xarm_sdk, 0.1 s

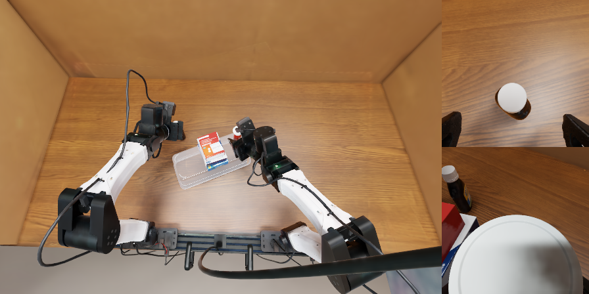R 342 -58 178, 68 51 -53, 60 -80 0, 57. L 401 192 154, 67 -9 -74, -14 -99 0, 73. Camera -8 -21 874, 41 3 -91, 3 -100 -2
right.set_servo_cartesian([342.0, -57.8, 177.6, 179.9, -58.3, 37.0])
right.set_gripper_position(536)
left.set_servo_cartesian([401.4, 191.8, 154.3, -179.8, -42.2, -8.2])
left.set_gripper_position(688)

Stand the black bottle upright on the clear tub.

right.set_servo_cartesian([338.8, -76.1, 206.5, 177.8, -63.2, 36.5])
right.set_gripper_position(545)
left.set_servo_cartesian([419.3, 190.9, 160.1, -180.2, -44.0, -8.4])
left.set_gripper_position(611)
